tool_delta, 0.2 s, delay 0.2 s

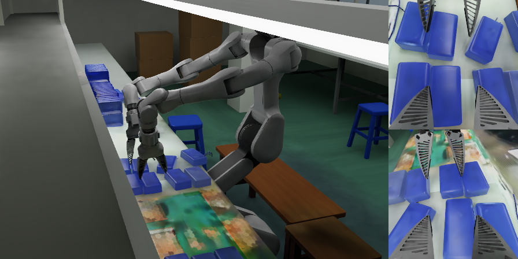R -238 800 1784, 21 80 -56, -97 10 -21, 100. L -178 800 1645, 1 95 30, 94 -11 32, 101. Camera 854, 0 34 94, 100 0 0

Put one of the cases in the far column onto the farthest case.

R501500501500500500462 L500501502500500500461
